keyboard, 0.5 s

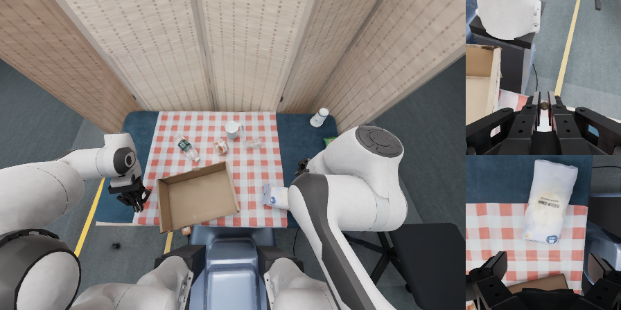R 232 553 122, -1 100 -1, -2 -1 -100, 85. L -413 715 67, 2 71 -71, -96 -18 -20, 8. Camera 873, -1 91 40, 100 1 0

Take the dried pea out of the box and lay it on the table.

L> a58 f18 w23 i9 q18 x8
